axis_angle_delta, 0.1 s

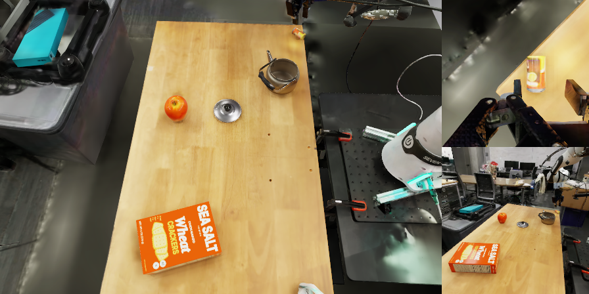R 279 -555 75, -18 19 -97, 70 72 1, 49. Camera 517 366 809, 3 -44 -90, -100 -6 0

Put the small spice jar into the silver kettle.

position: 0.0 0.4 -2.1; rotation: -0.48 0.70 -0.53 0.1; gripper: 5.0
